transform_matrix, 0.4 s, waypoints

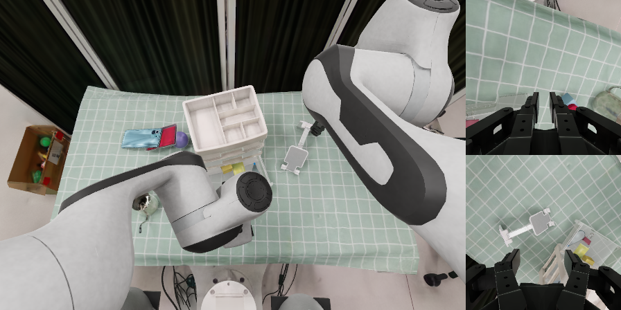R 477 -256 316, 3 5 -100, -75 66 1, 55. L 276 13 131, 3 28 -96, -28 92 26, 15. Camera 166 -40 848, 38 0 -93, 3 -100 1
right matrix: -0.660 -0.751 0.030 0.477 -0.750 0.660 0.046 -0.256 -0.055 0.008 -0.998 0.316; gripper: 0.055
left matrix: -0.959 -0.281 0.028 0.276 -0.263 0.925 0.275 0.013 -0.103 0.257 -0.961 0.131; gripper: 0.015

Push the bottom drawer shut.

right matrix: -0.661 -0.750 -0.003 0.495 -0.750 0.661 0.001 -0.304 0.001 0.003 -1.000 0.320; gripper: 0.056
left matrix: -0.957 -0.291 -0.012 0.290 -0.281 0.913 0.297 -0.022 -0.076 0.287 -0.955 0.073
